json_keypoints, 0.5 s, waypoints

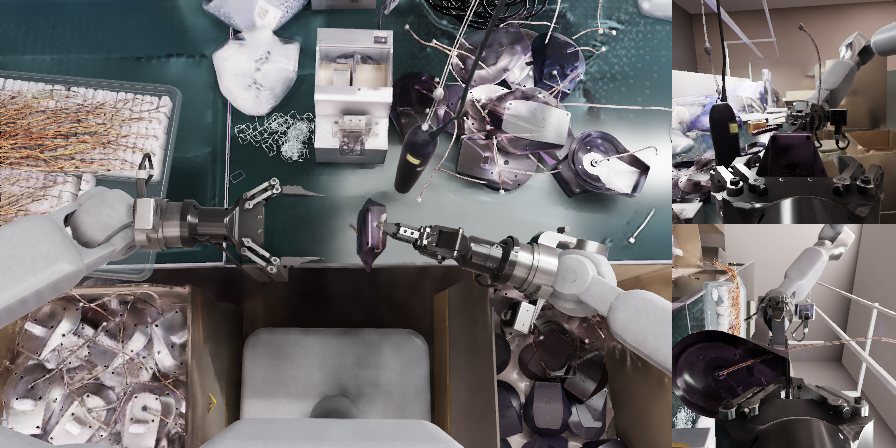R 341 -60 197, 26 96 6, -5 -5 100, 5. L 340 25 192, 0 -100 -5, -100 0 -5, 88. Camera 177 0 951, 22 0 -98, 1 -100 0
{"right": {"points": [310.0, -175.9, 189.8, 342.0, -59.7, 184.9, 340.7, -60.9, 209.4]}, "left": {"points": [339.8, 145.1, 198.2, 286.5, 25.2, 189.4, 394.1, 25.4, 194.4]}}

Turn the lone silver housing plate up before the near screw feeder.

{"right": {"points": [310.2, -176.1, 189.6, 342.2, -60.0, 186.9, 341.2, -61.0, 206.9]}, "left": {"points": [340.8, 76.6, 199.2, 288.1, -43.7, 191.9, 395.9, -42.8, 195.4]}}
